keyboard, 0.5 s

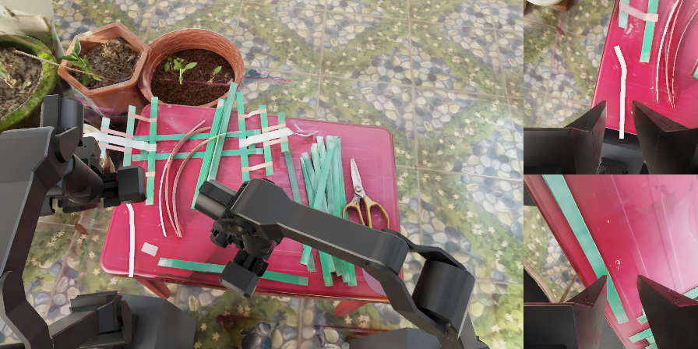R 15 739 187, 4 100 -3, 48 0 88, 27. L -278 662 265, -1 99 12, 99 -1 16, 23. Camera 794, 2 90 44, 100 -2 0

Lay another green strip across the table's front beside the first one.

R> d52 f5 w34 i1 e36 l1 x1 L> x1
